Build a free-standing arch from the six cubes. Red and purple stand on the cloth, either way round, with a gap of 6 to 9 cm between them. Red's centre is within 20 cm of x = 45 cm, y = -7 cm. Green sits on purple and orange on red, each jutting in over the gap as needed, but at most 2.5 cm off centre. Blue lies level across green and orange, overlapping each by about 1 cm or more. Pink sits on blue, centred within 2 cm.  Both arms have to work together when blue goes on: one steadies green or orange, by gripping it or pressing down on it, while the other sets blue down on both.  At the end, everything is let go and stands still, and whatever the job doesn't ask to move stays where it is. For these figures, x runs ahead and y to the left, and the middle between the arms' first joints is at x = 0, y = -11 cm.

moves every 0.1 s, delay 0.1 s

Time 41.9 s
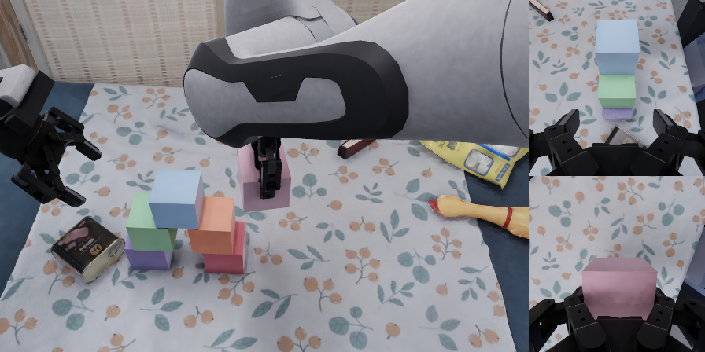C550 R499641368500600500516500401065e561538273 L434650373560580498497500400085e437538279

R468490501500504500490
R469489501500503499490
R469489501500503500490
R470491501499504500490
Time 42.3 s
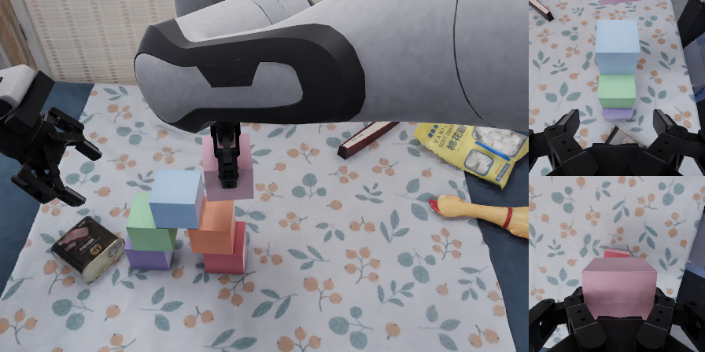C550 R486637369500600500511500401065e557540278 L434650373560580498497500400085e437538279

R471492501499504500490
R475494501499503500490
R478494501500503500490
R484497500500504500490
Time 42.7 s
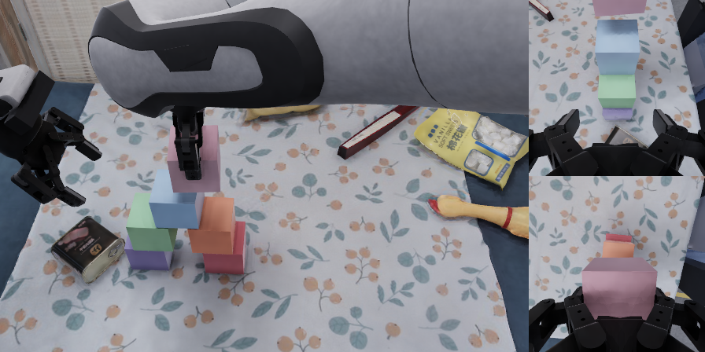C550 R475634370500600500505500400065e553542283 L434650373560580498497500400085e437538279

R486498500500503500490
R489500499499502500490
R490500500499502500490
R491501500500502500490
